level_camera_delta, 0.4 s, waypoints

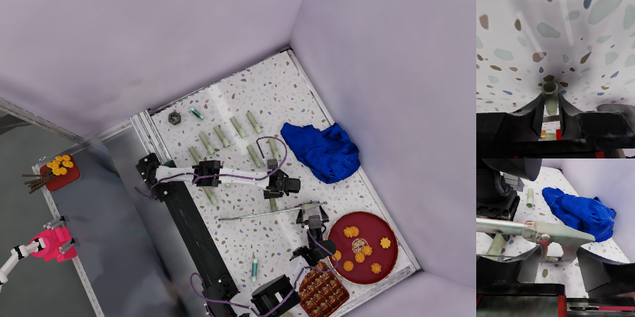R 295 1335 20, -10 14 99, 96 -23 13, 70. L 148 1416 67, 2 100 0, 99 -2 14, 25. Camera 1434, 0 99 16, 100 0 0

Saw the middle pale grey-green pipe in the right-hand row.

R499499497499505491460 L500503501501500500475
